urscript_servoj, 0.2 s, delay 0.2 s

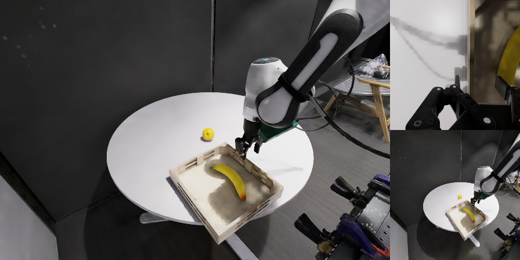R joints 6 30 1 -128 -4 157 17, 535 71 95, 0 -1 -100, 9 100 -1, 59. Camera 209 537 588, 68 -46 -57, -58 -81 -4
servoj([0.1120, 0.5161, 0.0168, -2.2312, -0.0634, 2.7395, 0.2910])
rq_move(75)

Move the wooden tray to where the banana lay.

servoj([0.0735, 0.4781, 0.0359, -2.2664, -0.0608, 2.7378, 0.2284])
